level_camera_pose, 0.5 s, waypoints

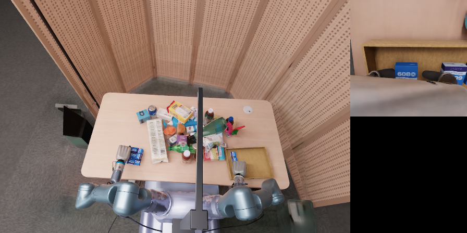R 421 1292 342, 0 100 0, -6 0 100, 43, tips -28 92 115, -46 131 134, -46 75 91, -54 66 72, -70 68 55. L -319 1261 442, 2 98 20, 17 -20 96, 33, tips -4 93 118, 12 124 139, 18 75 88, 38 80 89, 57 85 83. Camera 1308, 0 86 51, 100 -1 0
R605823335500600500494500600043t500500500i500500500m500500500r500500500l500500500 L420815360502598520517480596033t500500500i500500500m500500500r500500500l500500500

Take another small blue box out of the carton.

R605823336499600500495500600012t502503496i501495500 L421809361505598519515480597058t501495506i499508501
